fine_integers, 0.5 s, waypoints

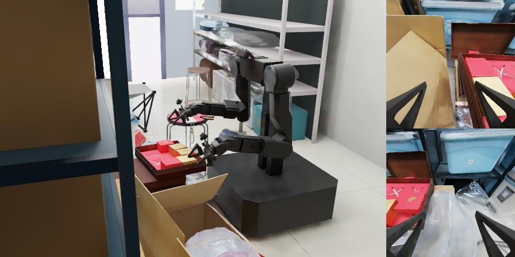R 388 -337 111, 92 1 -39, 0 -100 -2, 99. L 449 218 97, 92 1 -40, 3 -100 4, 99. Camera 989 1685 829, -32 -88 -34, -94 34 0
38841,-33691,11091,-26058,89,-17249,9913,44917,21761,9714,26110,716,17178,9934

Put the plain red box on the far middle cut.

38841,-33691,11091,-26058,89,-17249,9913,53745,11577,11032,30228,724,11629,9934
